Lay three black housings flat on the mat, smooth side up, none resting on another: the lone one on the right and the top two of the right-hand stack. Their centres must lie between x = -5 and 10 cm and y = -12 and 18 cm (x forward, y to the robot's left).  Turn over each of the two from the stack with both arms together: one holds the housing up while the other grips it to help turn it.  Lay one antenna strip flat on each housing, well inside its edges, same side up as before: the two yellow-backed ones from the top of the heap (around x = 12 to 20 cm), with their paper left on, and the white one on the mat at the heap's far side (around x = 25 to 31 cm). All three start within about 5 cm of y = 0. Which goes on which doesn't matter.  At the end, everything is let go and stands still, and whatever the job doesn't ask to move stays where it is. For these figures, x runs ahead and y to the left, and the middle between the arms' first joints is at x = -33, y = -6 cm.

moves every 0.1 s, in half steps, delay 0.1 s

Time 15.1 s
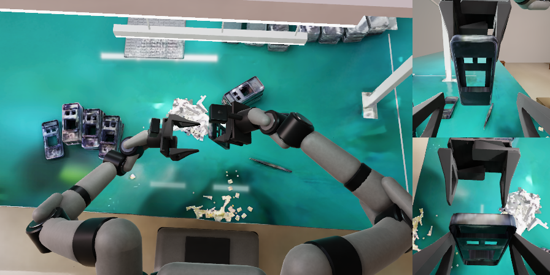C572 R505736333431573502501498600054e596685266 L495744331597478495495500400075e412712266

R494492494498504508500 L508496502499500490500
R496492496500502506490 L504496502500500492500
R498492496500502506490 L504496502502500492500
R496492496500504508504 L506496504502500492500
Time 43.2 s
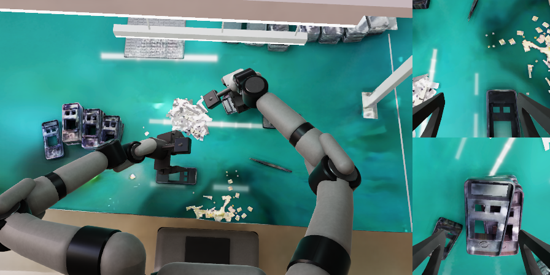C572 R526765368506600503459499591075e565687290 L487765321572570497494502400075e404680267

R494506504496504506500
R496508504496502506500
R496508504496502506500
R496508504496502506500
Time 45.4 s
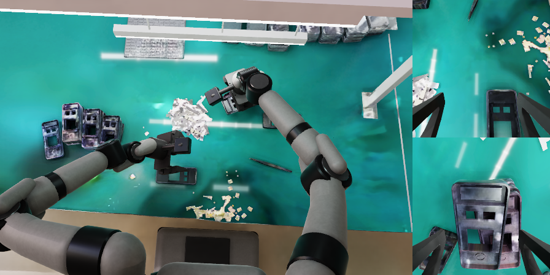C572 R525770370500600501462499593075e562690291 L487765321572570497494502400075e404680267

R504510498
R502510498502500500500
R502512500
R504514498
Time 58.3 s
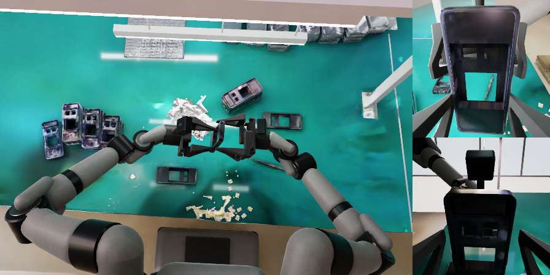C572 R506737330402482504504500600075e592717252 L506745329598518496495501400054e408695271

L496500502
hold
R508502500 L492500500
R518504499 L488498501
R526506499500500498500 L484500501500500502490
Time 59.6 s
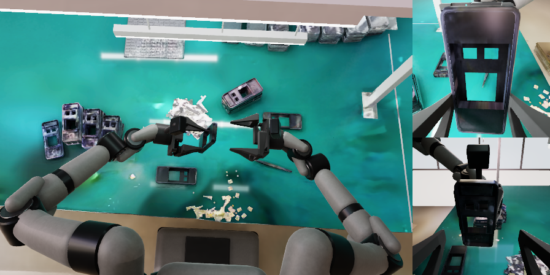C572 R517740331401488505505500600075e595714251 L499748330595530495495500400054e406690269

R529518510499500484500 L488510503503500514490
R529520510499500482500 L490510505503500516490
R531520512499500480500 L488514505503498516490
R531518514499500480500 L488514505503498516490
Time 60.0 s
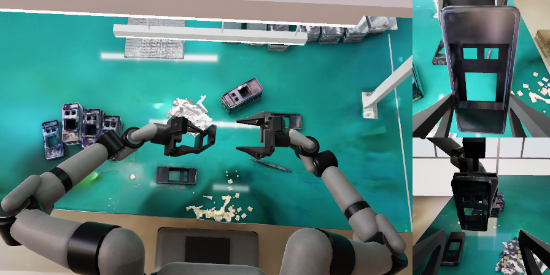C572 R521743333400497505505500600075e596711252 L497751330592539495494500400054e406687270

R531518514499500480500 L486514503501500516490
R531518512497500480500 L486512503501500516490
R531518512497500480500 L488512505503500516490
R533518512499500480500 L488514503503500516490
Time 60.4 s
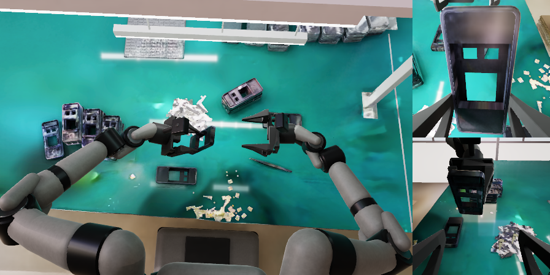C572 R526747336401510505505500600075e597708253 L494755330586551495495500400054e406685270

R533518512499500480500 L488514503503500518490
R533518512499500480500 L488512505503500516490
R533518512499500480500 L488512507503500516490
R533518514497500480500 L488514505503500516490
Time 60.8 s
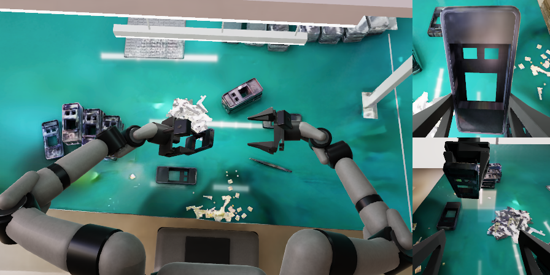C572 R530750338402521505505500600075e598705255 L491758330580560495494500400054e406682270

R533518514497500480500 L490514503503500516490
R533516514499500480500 L492512504503500516490
R531514512499500482500 L494510504503500516490
R531514512499500482500 L496508504503500514490
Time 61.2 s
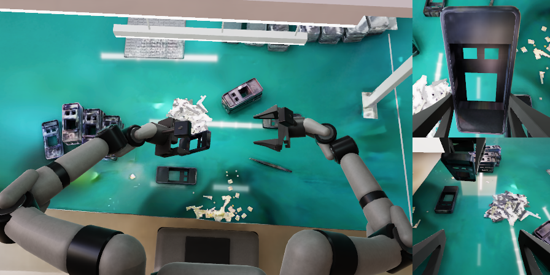C572 R535753340405531504504500600075e598703256 L488761331573569496495499400054e406681271

R533516514499500480500 L498510504503502514490
R533516514499500480500 L494512504503502516490
R531514514499502482500 L496512504503502516490
R529514512497502482500 L496512504503500514490
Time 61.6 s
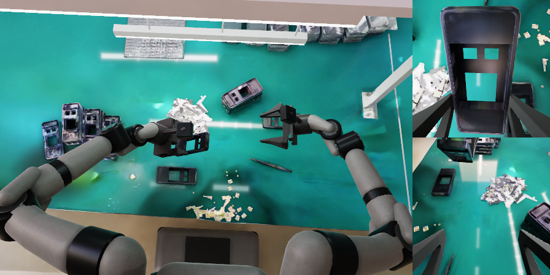C572 R540757342409542504504500600075e598701257 L485764331564576496495499400054e407680272

R529516514497500482500 L498510504503500514490
R529516514499500482500 L496512504503502516490
R525516513499500482500 L496512506505502516490
R527516513499500482500 L496512504505502516490
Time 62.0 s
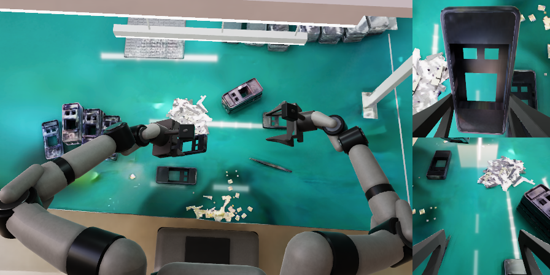C572 R545760344415552504504500600075e598700259 L483768331555583497495499400054e408679273

R525514513497502484500 L496510502503502514490
R523516513497500482500 L496510504503502516490
R523518513499500478500 L494514506503502518490
R521518513497500476500 L492518504503502520490
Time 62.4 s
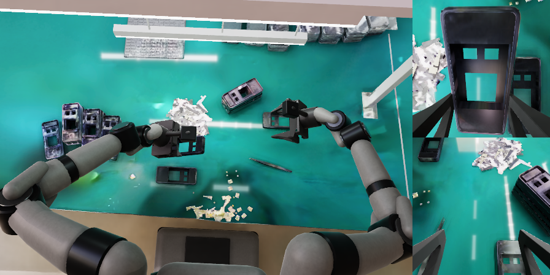C572 R550763347422562504505500600075e597698261 L480771331545589497495499400054e410678275

R519516511497500480500 L494514504503502518490
R517516513499500480500 L490514507503500520490
R519522511497500476500 L488518509503500522490
R519522513499502474500 L488520507503502522490
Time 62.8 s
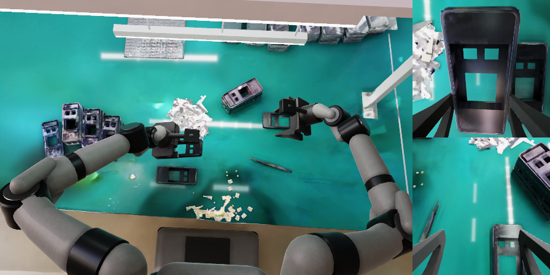C572 R554767349432573502504500600075e596697263 L477775331532595498495499400054e412678277

R513512513499502482500 L494512506503502516490
R515510513499502482500 L496514506503502516490
R517516513499500478500 L494520506503502518490
R521520513499500474500 L494526502501502520490
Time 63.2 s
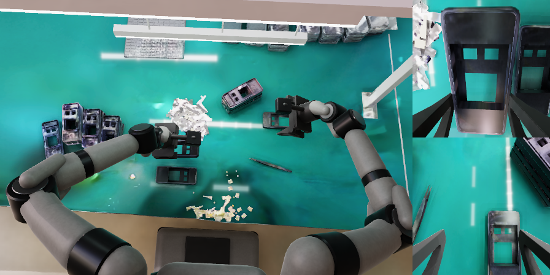C572 R556770351442582502504500600075e595696265 L474779332519598499495500400054e415679280

R515514511499502482500 L498516502501502514490
R515512513499502482500 L504514506503502512490
R521516513499502478500 L502518506503502512490
R517514511499502480500 L504522502501502510490
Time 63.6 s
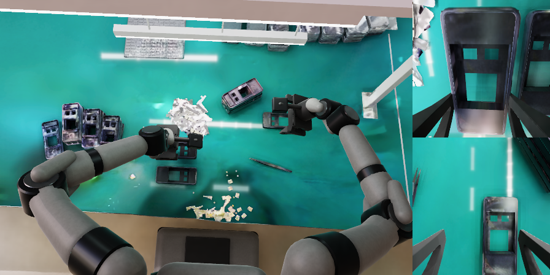C572 R559773353454589501504501600075e593695268 L472783332508600500495501400054e419681283

R513512511499500482500 L506522500501502510490
R513508509499500486500 L506514500500502506490
R510508507499502488500 L510512495
R514510507499502486500 L504510498500500502490
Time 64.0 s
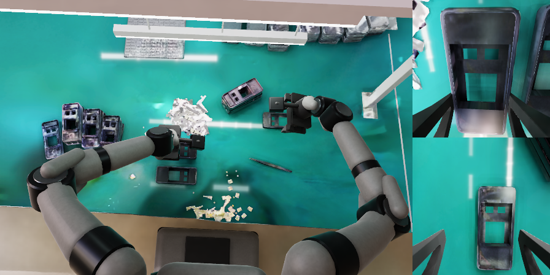C572 R561775355463593501504501600075e591695270 L472786333503600501494501400054e422683285

R514512507499502486500 L504510500
R510510507499502488500 L508510498
R510508507499500488500 L506510498
R512508507499500490500 L504510498500502502490
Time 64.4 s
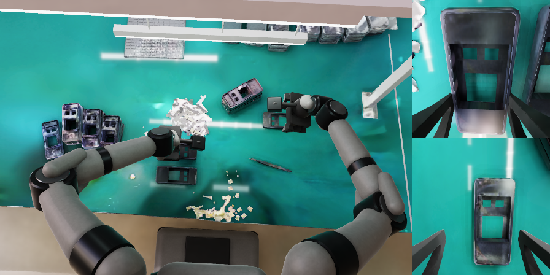C572 R563778356471596501504501600075e590695272 L472787333502600501495501400054e422684285

R510506505500502492500 L504508500
R508506504500502492500 L506506498
R508506504500502494500 L506506498
R508508506500502494500 L506506498
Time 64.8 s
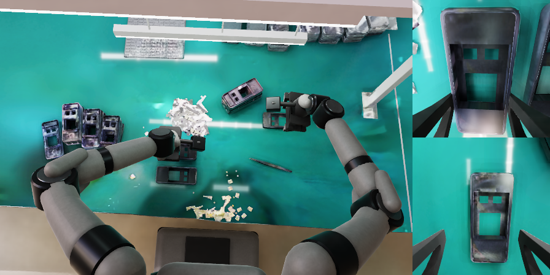C572 R563779357475597501504501600075e588695273 L472788333501600501494501400054e423685285

R510508505500500494500 L506506498
R508508506500500494500 L504504500
R506506508500500494500 L504504500
R504504506 L504504500
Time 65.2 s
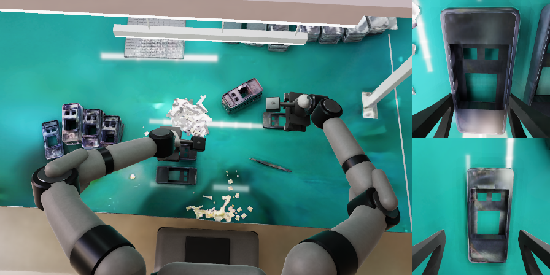C572 R565781358477597500505501600075e587696274 L472788333501600500495500400054e423685285

R504504506 L506504500
R506506506 L504504500
R504504504
R502500504
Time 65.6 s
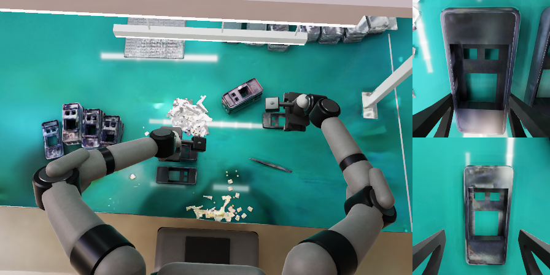C572 R565782358479598500505501600075e586697275 L473789333501600500494500400054e423685285

R504498504
R506496504
R504496504
R506496504
R504498504
R504498502
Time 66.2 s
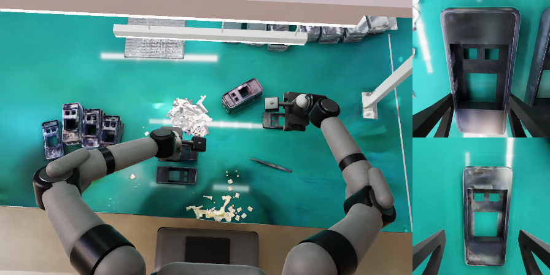C572 R565782359479598500505501600075e586697275 L473789333501600500494500400054e423686286

hold
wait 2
R500508502 L500502500
R500514502
R498524504500502500500 L500504500
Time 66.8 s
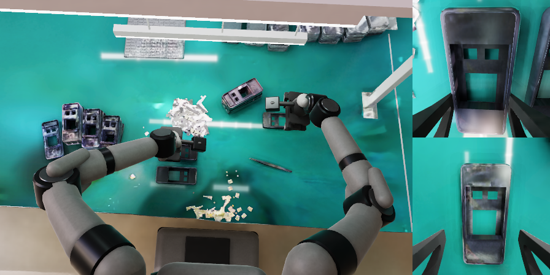C572 R565783359479598500505500600075e585697276 L473789333501600501494501400054e423686286

R498528506
R496528502 L500504500
R496526502 L502502500500500500522
R496524504 L502500500500500500522
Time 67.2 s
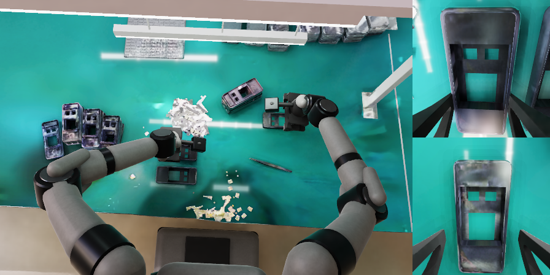C572 R566787360479598500505501600075e583700277 L472790333501600500494501400059e424686286

R498520502 L502496500500500500516
R498514500 L500494500
R498506502 L498482500
L498472502
